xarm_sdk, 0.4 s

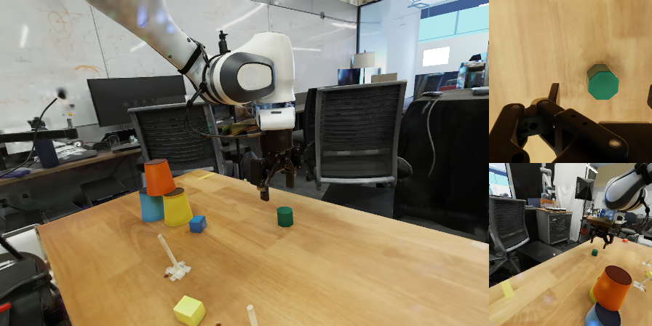R 683 -85 80, -1 3 -100, 100 2 -1, 88. Camera 289 -464 331, 60 75 -29, 76 -64 -10
arm.set_servo_cartesian([683.0, -85.3, 80.3, -179.5, -1.6, 91.0])
arm.set_gripper_position(850)

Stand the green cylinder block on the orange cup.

arm.set_servo_cartesian([691.4, -94.5, 81.7, -179.5, -0.2, 91.0])
